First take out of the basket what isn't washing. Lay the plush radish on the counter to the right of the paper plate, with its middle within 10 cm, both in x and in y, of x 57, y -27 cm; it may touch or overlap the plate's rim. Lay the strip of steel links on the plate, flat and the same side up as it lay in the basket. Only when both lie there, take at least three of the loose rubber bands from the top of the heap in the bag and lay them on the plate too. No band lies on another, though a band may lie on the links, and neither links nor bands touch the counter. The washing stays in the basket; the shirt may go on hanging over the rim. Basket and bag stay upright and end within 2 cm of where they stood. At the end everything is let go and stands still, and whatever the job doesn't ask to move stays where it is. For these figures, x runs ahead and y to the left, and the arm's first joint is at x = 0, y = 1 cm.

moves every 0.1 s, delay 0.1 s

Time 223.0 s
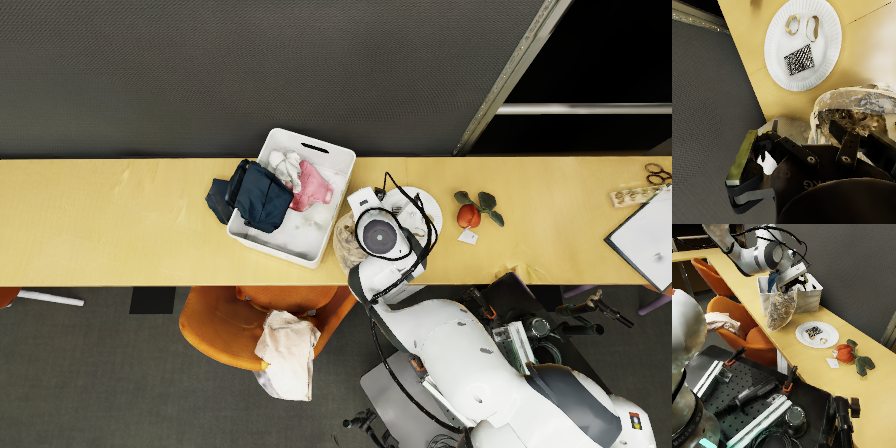C573 R527751338503589545469544416088e568639217

R486478502499489511500
R484483503500489511500
R484489503500490510500
R489494501500493507500
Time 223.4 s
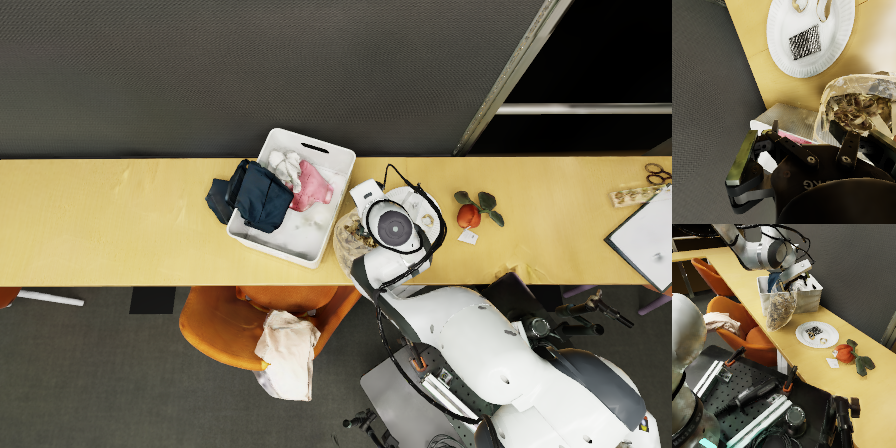C573 R522747341490588546473542413088e574635222

R490497501500494506500
R490498502500494505500
R489498502500494505500
R492497502500495504500
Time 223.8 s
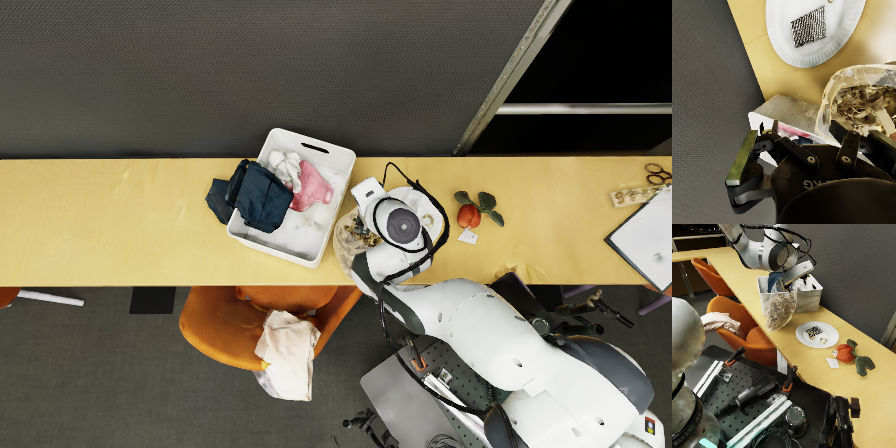C573 R519746342482587546476541412088e577635226

R494499503501496504500
R494501502502496504500
R496501501502496503500
R498504500501497502500
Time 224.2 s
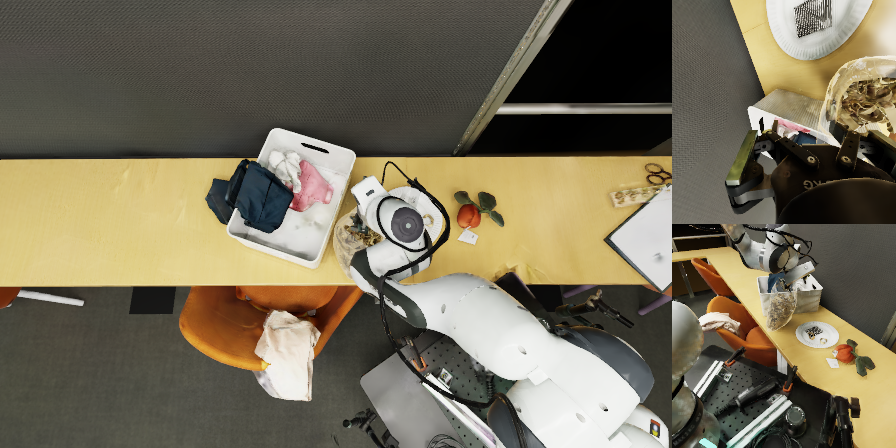C573 R517746344477586546477541412088e579635229

R501506499
R501506498
R502505498
R502505498
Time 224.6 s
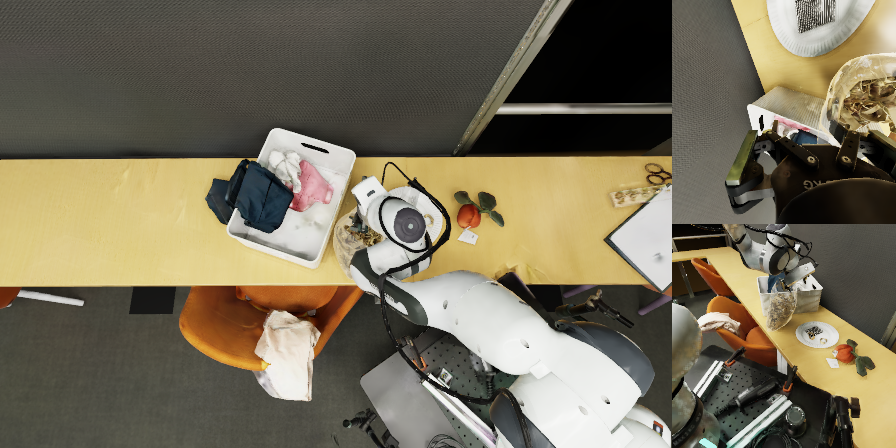C573 R516747344475585547477542412088e580635230

R502504498
R502504498
R502504499
R502504499
R502503499
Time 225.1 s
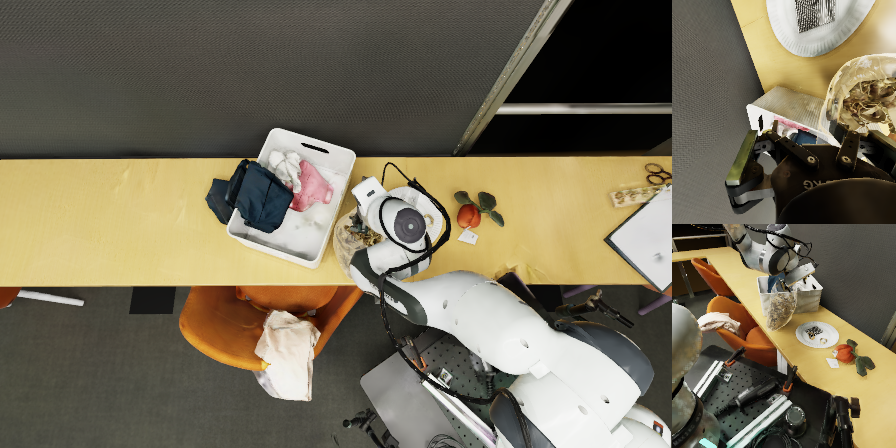C573 R516747344475585546478542412088e580635231

R501502499
hold
hold
hold
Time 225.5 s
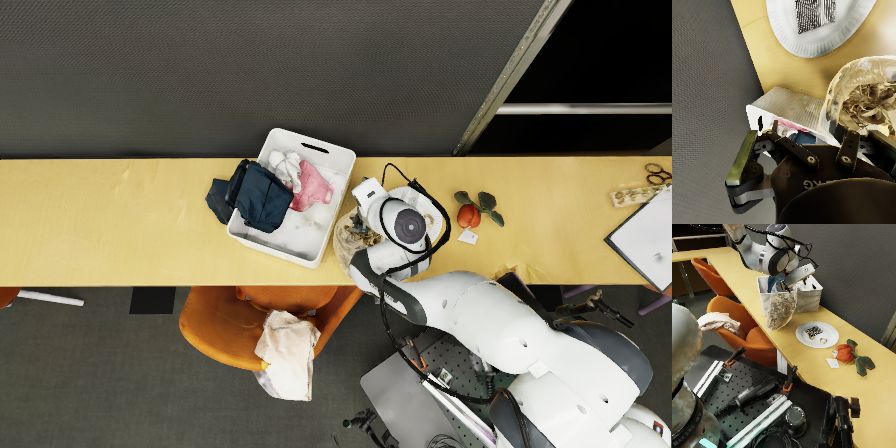C573 R516748344475585546478542412088e580636231

R504502499498502497500
R507503499496504495500
R510504498494506491500
R511504498492508488500
R510503499492508487500
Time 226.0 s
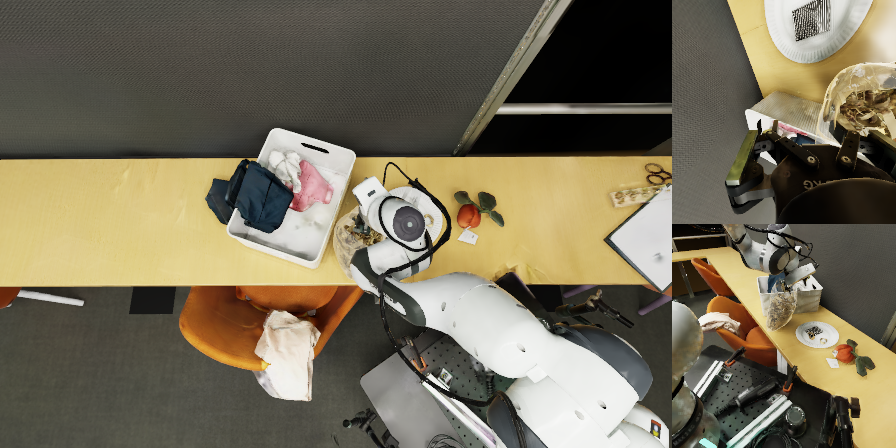C573 R518749343479587544478539411088e578636229

R510503501493508487500
R507501504495507490500
R507500505497507491500
R508500505497506491500
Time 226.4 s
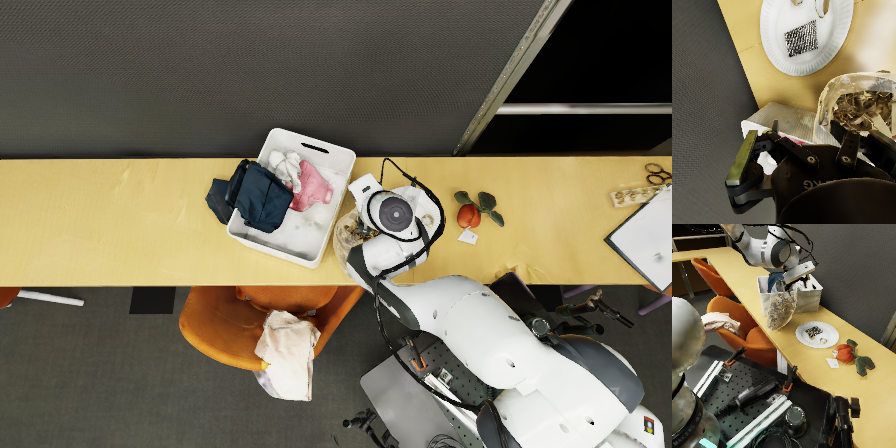C573 R521750342489592538477534409088e575637226

R508499504498506492500
R509499503499505492500
R510499503499505492500
R509498502500505493500
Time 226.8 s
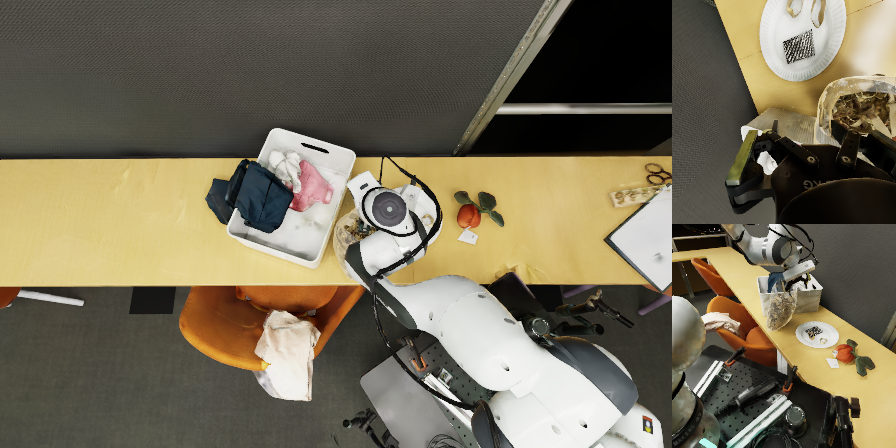C573 R523750341495594535476533409088e574638226

R507498503500504494500
R506498503501504495500
R505498503501503495500
R505498503501503496500
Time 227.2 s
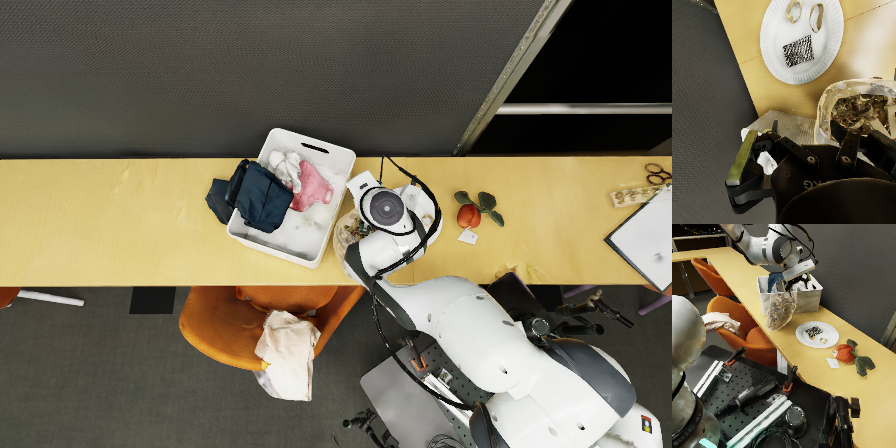C573 R524750341497594535475533409088e573638225

R504498503501503496500
R503498503500503497500
R501498503500502498500
R500498503
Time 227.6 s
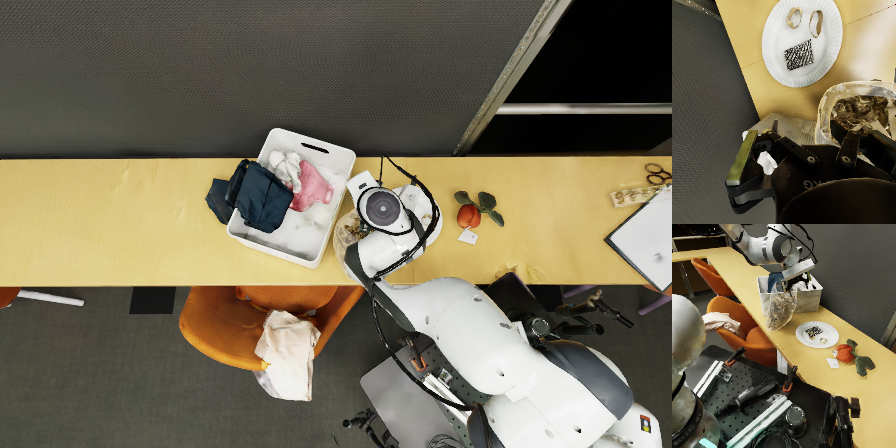C573 R525750341501594535474534409088e572638225

R499498502
R499499501
hold
hold
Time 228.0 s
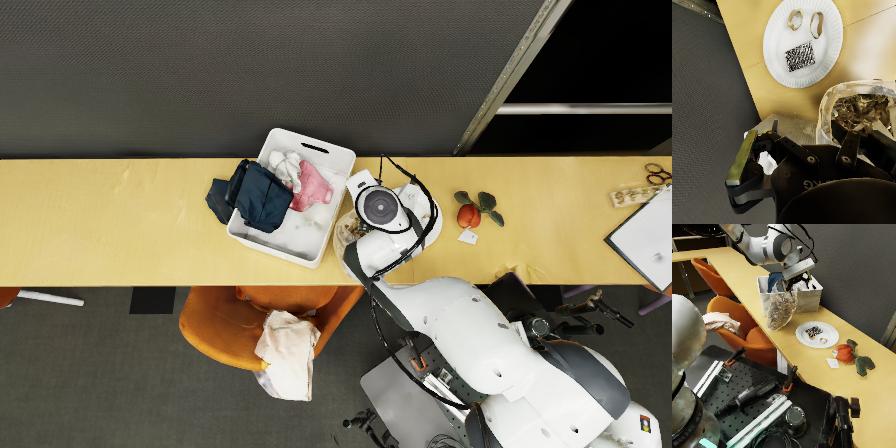C573 R525750342502594535474534410088e572639225

hold
R501500499500500499500
R503501498500500498500
R506501498499501497500
R508502497499501497500
R510502497499501496500
R511502496499501496500
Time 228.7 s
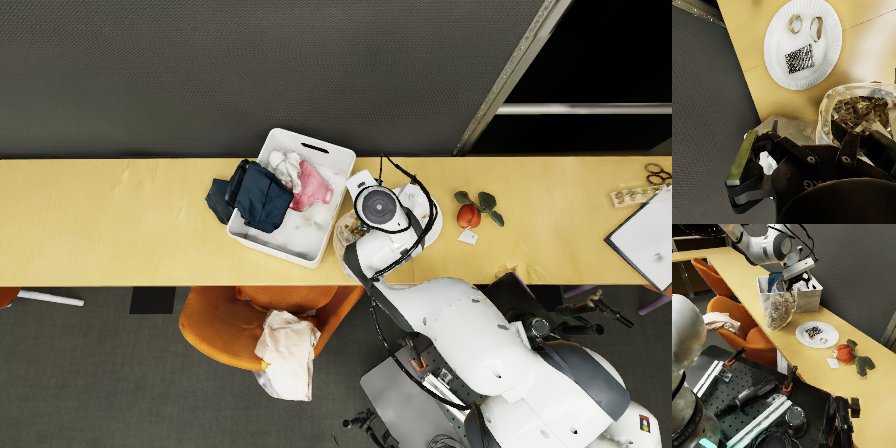C573 R526750342504594534474534410088e572639225

R511502495499500497500
R512502495499500497500
R513502494
R514502493
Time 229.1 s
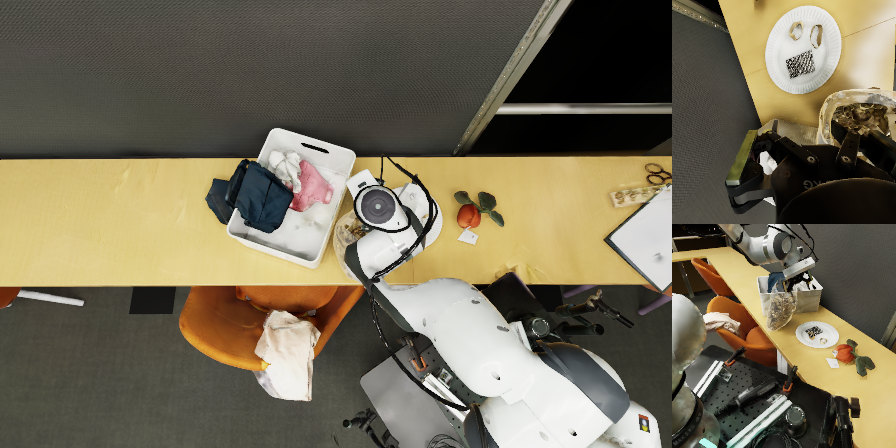C573 R528750342507594534475535410088e571639224

R512502493
R512502492
R512502491
R511502491
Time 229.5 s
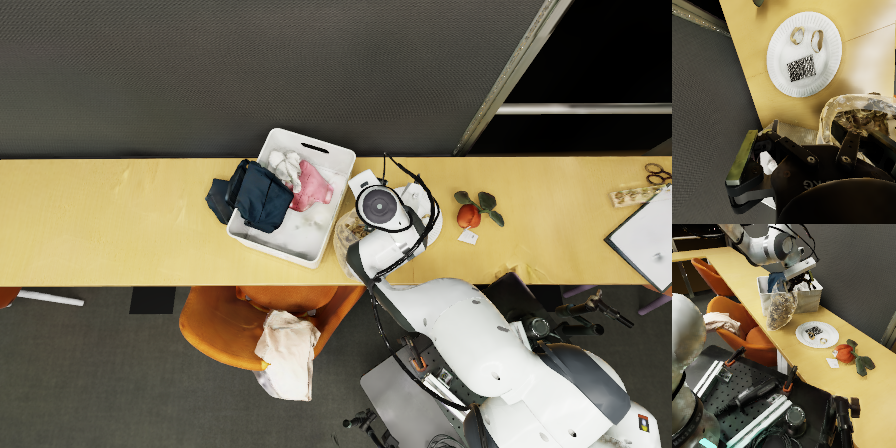C573 R530750342508594534475535410088e571639224

R509502490
R507501490
R506501490
R505501490
